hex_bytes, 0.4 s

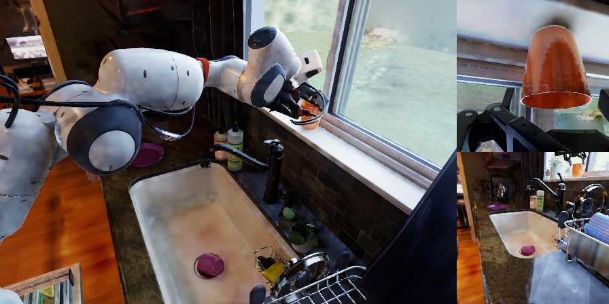R 260 369 859, 54 69 48, -66 0 75, 89. Camera 726, 0 54 84, 100 0 0

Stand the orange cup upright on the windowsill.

7AD7FF594807818804000
